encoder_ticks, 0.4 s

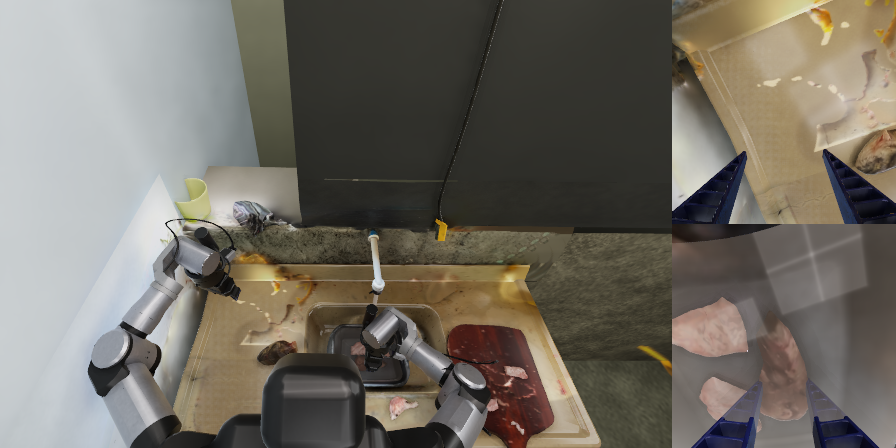R joints -49 -47 48 -91 -62 83 54, 377 -191 -80, 0 0 -100, -99 13 0, 40. L joints -79 65 -47 -73 83 92 82, 503 291 169, 23 -7 -97, -33 -94 -1, 76. Camera -91 -46 1123, 69 -2 -72, -1 -100 2
1485,1509,2596,1012,1348,2988,2659,40,1151,2792,1517,1215,2995,3099,2981,76

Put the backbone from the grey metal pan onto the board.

1461,1444,2554,924,1286,3057,2689,38,1151,2792,1517,1215,2995,3099,2981,76
